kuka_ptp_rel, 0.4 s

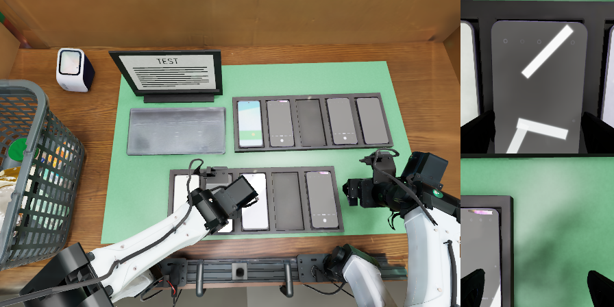R joints -31 62 39 -53 -11 -30, 200 -331 94, 33 1 -94, 0 -100 0, 89. L joints -54 82 44 -42 -14 -54, 181 61 54, 30 0 -95, -2 -100 0, 75. Camera 66 32 791, 33 -1 -94, -3 -100 0

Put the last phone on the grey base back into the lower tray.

R: GRIP(88.7)
L: PTP_REL {A1 -0.27, A2 0.47, A3 -0.55, A4 0.79, A5 -0.25, A6 -0.44}
L: GRIP(64.1)
